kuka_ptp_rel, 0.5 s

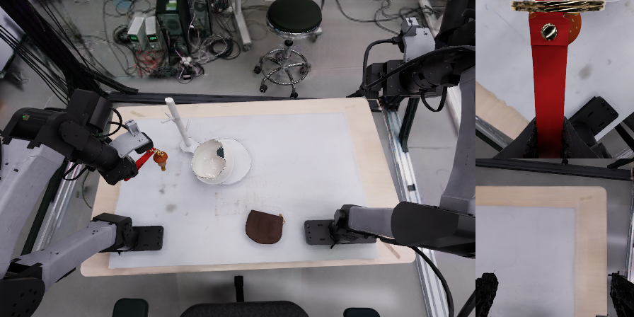R joints -13 78 100 -85 -6 -12, 275 -353 315, 47 1 -88, 0 -100 -1, 94. L joints -12 61 62 -85 8 33, 150 255 177, 5 -15 -99, -73 -68 7, 17. Camera -70 -19 737, 40 0 -92, -3 -100 -1

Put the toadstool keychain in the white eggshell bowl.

L: PTP_REL {A1 12.06, A2 -0.59, A3 -11.34, A4 13.11, A5 4.30, A6 11.35}
L: GRIP(14.1)
